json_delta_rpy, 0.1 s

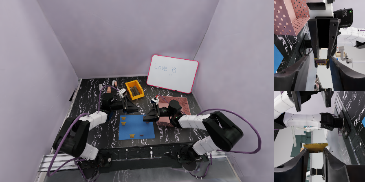R 189 -6 186, 2 100 -4, 13 -4 -99, 25. L 256 47 199, 15 -99 -8, -18 -11 98, 35. Camera -124 68 826, 64 -4 -76, -5 -100 1

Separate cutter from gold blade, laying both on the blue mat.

{"right": {"grip": 0.00}, "left": {"position": {"x": -1.4, "y": -2.0, "z": 1.0}, "rotation": {"roll": -0.3, "pitch": 0.0, "yaw": -0.3}, "grip": 0.41}}
